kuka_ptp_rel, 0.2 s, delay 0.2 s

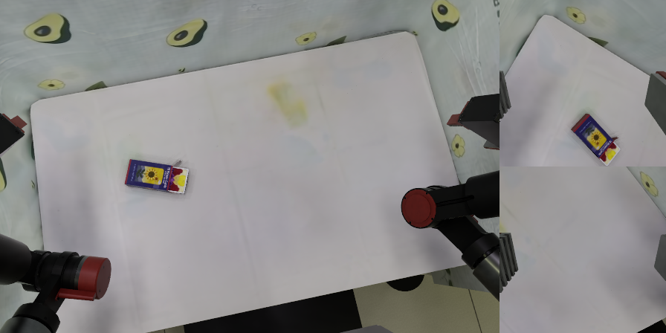R joints 149 -106 -59 -126 -59 144 -27, 346 -390 288, 30 1 -95, -62 -75 -20, 70. L joints -131 -102 103 -128 15 136 -34, 471 372 340, 56 0 -83, 42 -86 28, 70. Camera 222 24 976, 20 -4 -98, -20 -98 0

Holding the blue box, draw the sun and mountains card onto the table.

L: PTP_REL {A1 0.51, A2 0.07, A3 -0.33, A4 3.15, A5 -2.22, A6 -1.48, A7 7.75}
